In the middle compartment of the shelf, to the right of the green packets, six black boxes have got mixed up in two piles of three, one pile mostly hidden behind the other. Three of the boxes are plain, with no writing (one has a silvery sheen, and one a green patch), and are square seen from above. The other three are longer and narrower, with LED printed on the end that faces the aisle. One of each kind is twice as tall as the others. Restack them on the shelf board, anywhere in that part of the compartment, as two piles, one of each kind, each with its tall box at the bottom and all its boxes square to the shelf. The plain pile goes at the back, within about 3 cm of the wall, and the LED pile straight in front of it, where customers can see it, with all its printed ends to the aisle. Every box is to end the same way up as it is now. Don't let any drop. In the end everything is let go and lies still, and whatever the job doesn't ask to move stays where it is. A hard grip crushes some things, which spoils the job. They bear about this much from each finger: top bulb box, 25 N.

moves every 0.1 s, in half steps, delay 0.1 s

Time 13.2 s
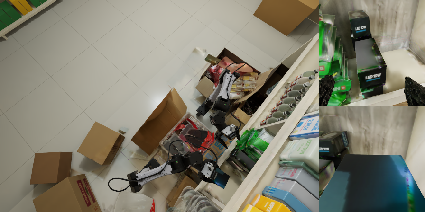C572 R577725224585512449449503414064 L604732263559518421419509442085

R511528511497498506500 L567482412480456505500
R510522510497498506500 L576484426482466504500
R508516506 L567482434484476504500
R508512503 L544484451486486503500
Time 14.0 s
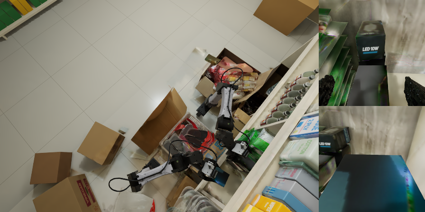C572 R578728225586513450450500414064 L620731246575514436435504424085

L497496486
L499498487
L497500489
L499500490
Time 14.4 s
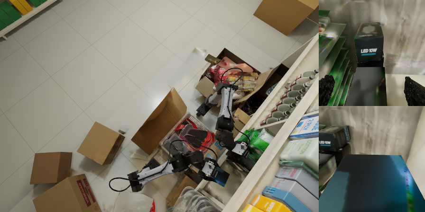C572 R578728226586513450450500414064 L620730245575513435434503425085

L499500493
L500496497
L500494500
L500496500
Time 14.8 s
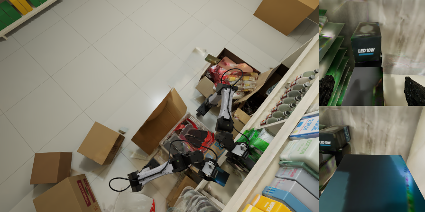C572 R578728226586513450450500414064 L619731244575513435434502425085

hold
hold
hold
L520504486500498500495
L538502474500498500495
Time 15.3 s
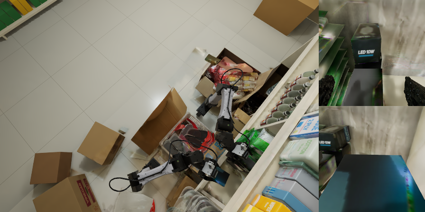C572 R578728226586513450450500414064 L620730244575513435434502425083

L561504457500498500494
L570502446
L560502444
L549502447499508501500
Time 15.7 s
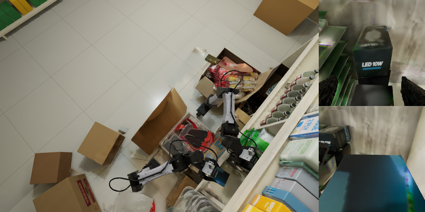C572 R578728226586513450450500414064 L633731237578513439438503421077

L536502451499510501500
L532502455499508501500
L532502455499508501500
L533504457500506500500
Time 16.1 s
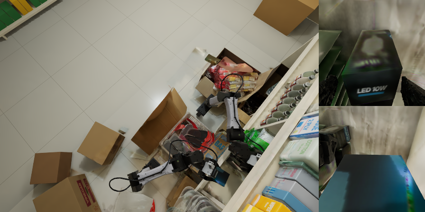C572 R578728226586513450450500414064 L640732231578513438438502422077

L529504461500506500500
L524504465500506500500
L513502476499506501500
L502500484497506500500
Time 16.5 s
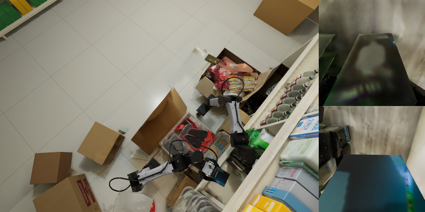C572 R578728226586513450450500414064 L645733226577514438437503422077

L497498491499506501500
L494498494
L494500494
L496500496
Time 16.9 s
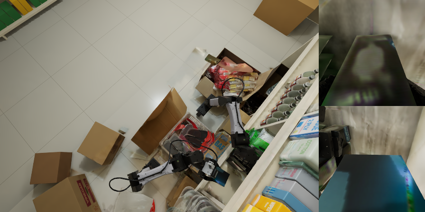C572 R578728226586513450450500414064 L645733225577514437436502423077

L497500497
hold
hold
hold
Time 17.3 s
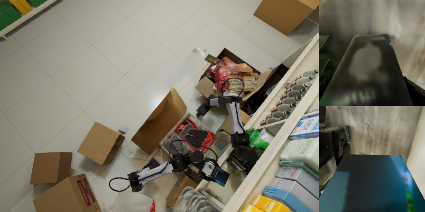C572 R578728226586513450450500414064 L645733225576514436435502424077

hold
hold
L500500500500500500495
L500500500499500499495
L500500500499500499495
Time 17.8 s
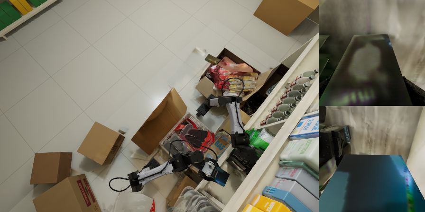C572 R578728226586513450450500414064 L645733225576514436435502424073

L500500500500500500495
L500502500500500500495
L500502500500500500495
L500502500500500500495
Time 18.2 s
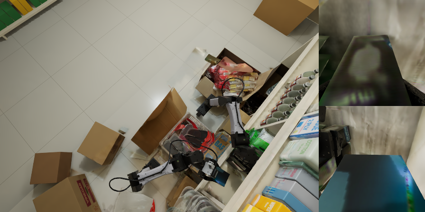C572 R578728226586513450450500414064 L645733225576513436435502424066

L500502500500500500495
L500502500501500499495
L500502500501500499495
L500502500501500499495
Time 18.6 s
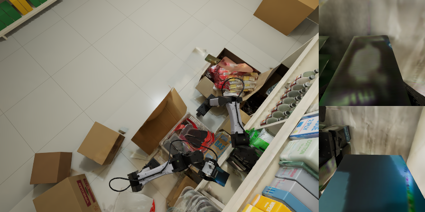C572 R578728226586513450450500414065 L645733224576513436435502424059

L500502500501500499495
L500504500501500499495
L500504500500500500495
L500504500500500500495
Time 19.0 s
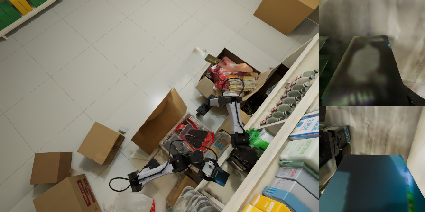C572 R578728226586513450450500414065 L645733224575513436435502424053

hold
hold
hold
hold
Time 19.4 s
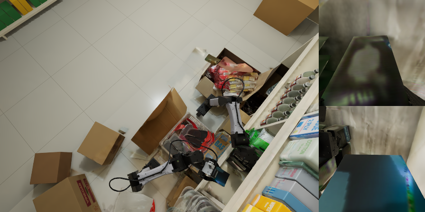C572 R578728226586513450450500414065 L645733224575513436435502424052

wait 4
L499486501
L499470504
L491456508
L486442514
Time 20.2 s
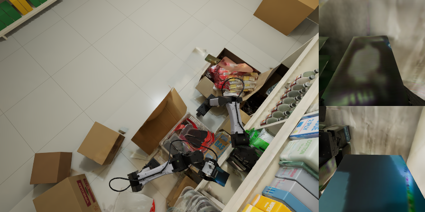C572 R579728226586513450450500414065 L645731225576513436435502424052

L470450527
L457466539500502500500
L444476552
L436470566497504500500
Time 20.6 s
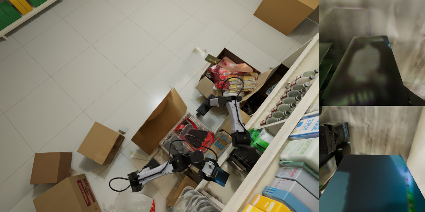C572 R579728226586513450450500414065 L641731227575515435434505425052

L438460571493502501500
L445456576490500501500
L448460573490498501500
L447468572493498501500
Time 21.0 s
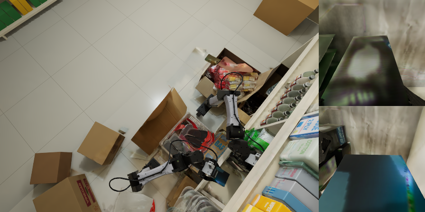C572 R579728226586513450450500414065 L632729235572515432431505428052

L447474569493498501500
L450476569493498501500
L461488563493496501500
L471496556491496503500
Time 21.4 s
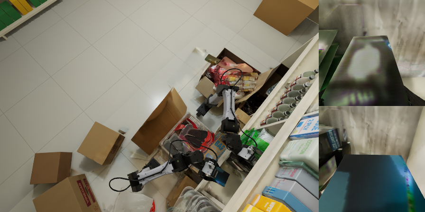C572 R579728226586513450450500414065 L623729242570515430429506430052

L484502544491494503500
L490502532490494504500
L493498524489494503500
L494504523491496503500
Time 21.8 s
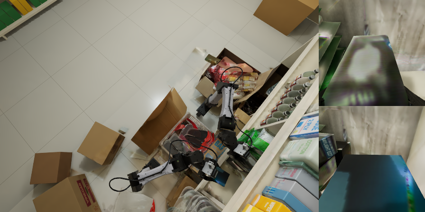C572 R579728226586513450450500414065 L621733245571514431429505429052

L496502518496496501500
L496500516
L496500516
L496500516
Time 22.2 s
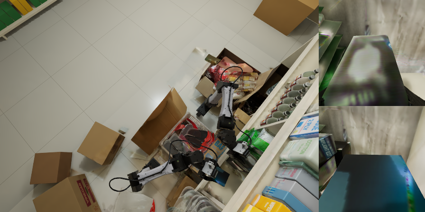C572 R579728226586513450450500414065 L621733245570513430429502429052

L496500516
L496500516
L497500514
L498500513
L500500508
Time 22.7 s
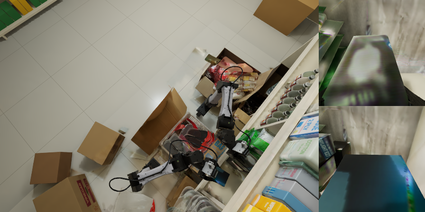C572 R579728226586513450450500414065 L621733247571513431431502428052

L500500506
hold
hold
hold
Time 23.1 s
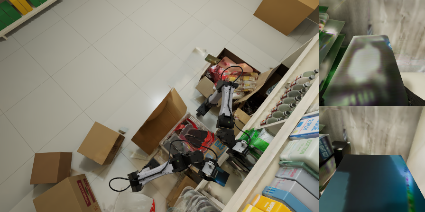C572 R579728226586513450450500414065 L621733247572513432431502428052

hold
L497500500500500500531
L496500501500500500531
L489500508497500500516
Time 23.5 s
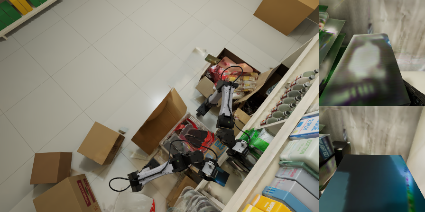C572 R579728226586513450450500414065 L621734248572514432431504428082

L481500515
L484518515493500501500
L491530511491500503500
L501544504490498504500
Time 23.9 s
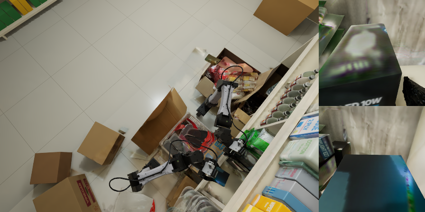C572 R579728226586513450450500414065 L618739251571516432430508429082

L503544494484498504500
L501530493482498504500
L503516492479498507500
L503490492477498505500
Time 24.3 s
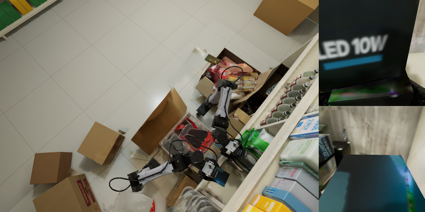C572 R579728226586513450450500414065 L618750251572518433431511429082

L503480492477498505500
L503478492480498505500
L501478493483500505500
L503480494484500504500
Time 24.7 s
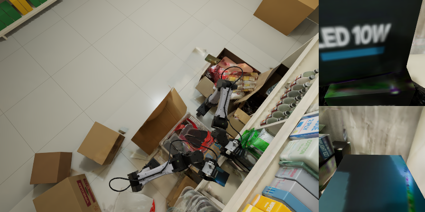C572 R579728226586513450450500414065 L618750251572516432431508429082

L503482494484500504500
L503484494487500504500
L501486496491500503500
L501490496493500501500
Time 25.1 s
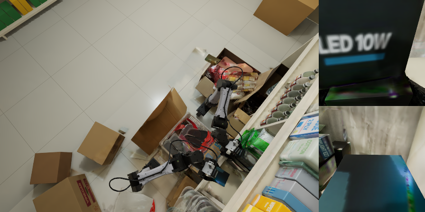C572 R579728226586513450450500414065 L618748250572514432430504428082

L500494497
L500496497
hold
hold
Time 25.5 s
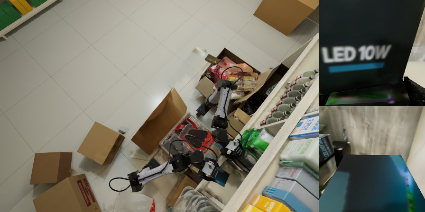C572 R579728226586513450450500414065 L618747250571512431430501428082

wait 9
L500502500503500500495
L500502500503500500495
L500504500503500500493
L500502500503500500493
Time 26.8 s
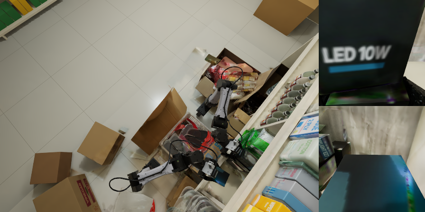C572 R579728226586513450450500414065 L618747250571512431430501428076

L500502500503500500493
L500502500503500500493
L499500499500500500493
L499496499499500501493
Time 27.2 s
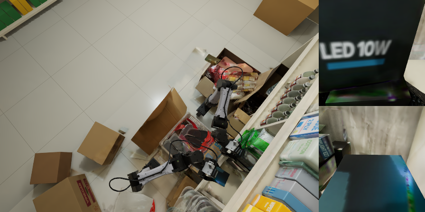C572 R579728226586513450450500414065 L618748250572513431430503428065

L499496499499500501493
L501496499497500500493
L501496499497500500493
L500496497497500500495
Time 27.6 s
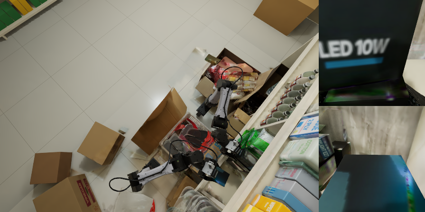C572 R579728226586513450450500414065 L618748250571513431430503428060

L499496499497500500495
L499482499499500501506
L499468499
L499452501
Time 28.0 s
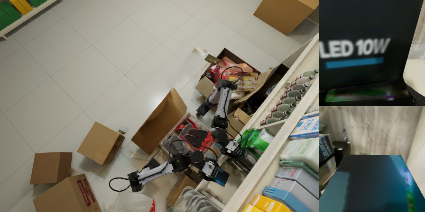C572 R579728226586513450450500414065 L618747250571514431430504428060

L496440504
L484446518497502500500
L474452531
L457456550497504500500
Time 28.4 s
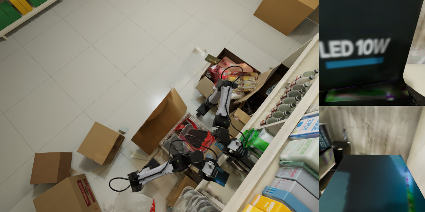C572 R579728226586513450450500414065 L616742250571514431429505429060

L450444569496504501500
L452430583490502501500
L458426589489498503500
L466434594490498501500
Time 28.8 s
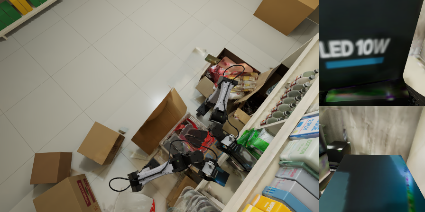C572 R579728226586513450450500414065 L605736258565515425424505435060

L474442596493498501500
L495450603496500501500
L513450608496500501500
L540454612496502501500
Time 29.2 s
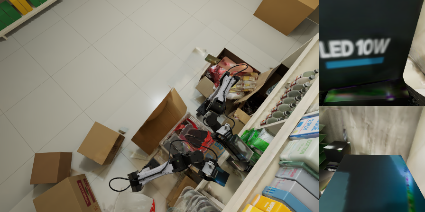C572 R579728226586513450450500414065 L599730271560515422421503439060

L555458611496506499500
L567468605497508497500
L567486597501512496500
L557502578509514492500
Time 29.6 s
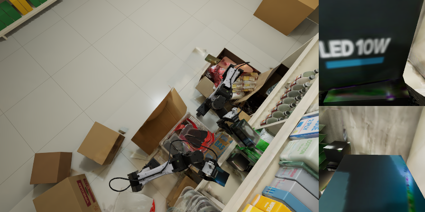C572 R579728226586513450450500414065 L608720289556511418418495443060

L550510566511516489500
L535516547514514489500
L522518534514514489500
L508516517513512490500
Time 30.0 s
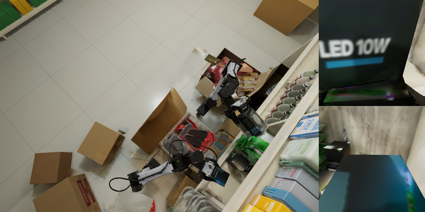C572 R579728226586513450450500414065 L617718300553510416416495447060

L499518501511510492500
L496514499507506493500
L499508501504504496500
L501506501
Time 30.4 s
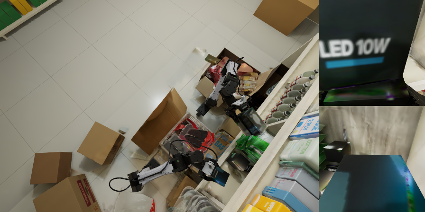C572 R579728226586513450450500414065 L616720300550512414414499450060

L501506501
L503504503
L503504503
hold
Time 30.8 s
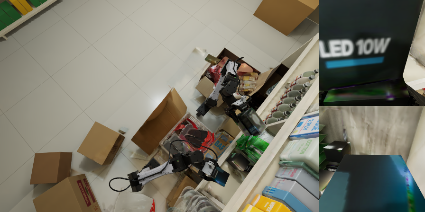C572 R579728226586513450450500414065 L616720300549513414413500451060

hold
hold
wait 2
R523506509500502500500
R544512516500506500500
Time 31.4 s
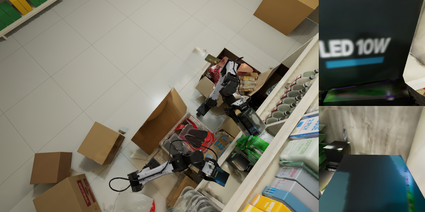C572 R579728226586514450450500414065 L616721300549513414413501451060

R580522531500510500500
R599526538501514496500
R607522538503520492500
R606514534504524487500
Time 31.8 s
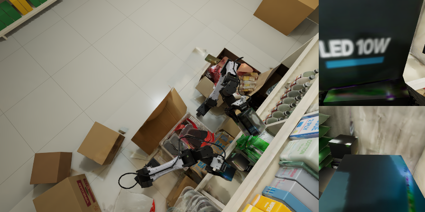C572 R595736233584518448448494415065 L616721300549513414413501451060

R600508531506526486500
R596506526506526486500
R585510518504526487500
R575520511501524493500
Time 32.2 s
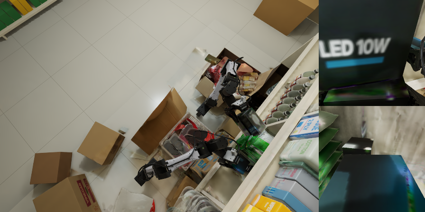C572 R614738240580514442441499419065 L616721300549513414413501451060

R561532502499522499500
R552536496499522501500
R531542489497518503500
R517544486497516503500
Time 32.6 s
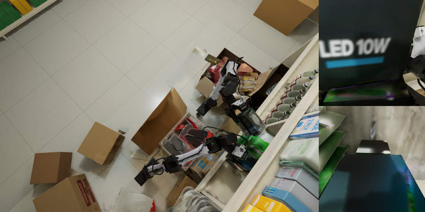C572 R625742244577513438437501422065 L616721300549513414413501451060

R502542484497514503500
R499540484499512501500
R500538486499512501500
R500536486499510501500
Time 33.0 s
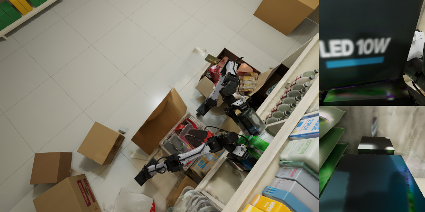C572 R626745244576514437436500423065 L616721300549513414413501451060

R499528487499510501500
R499528487499510501500
R499526487499510501500
R499526484499510501500
R500526489499508501500
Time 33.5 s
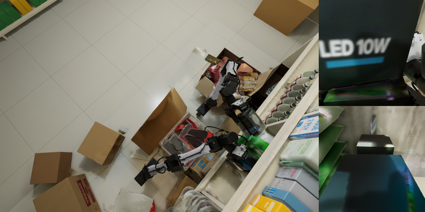C572 R625746243575513435435500424065 L616721300549513414413501451060

R501522493499506501500
R501512493
R500502494
R501502496
